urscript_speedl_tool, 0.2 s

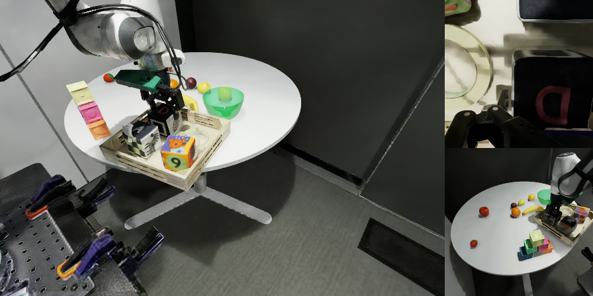R -195 415 629, 0 100 1, -90 0 45, 88. Camera 480, -1 67 75, 100 2 0

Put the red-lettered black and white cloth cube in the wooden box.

speedl(in_tool([0.000, 0.001, -0.124, 0.00, 0.00, 0.00]), a=5)
rq_move(0)
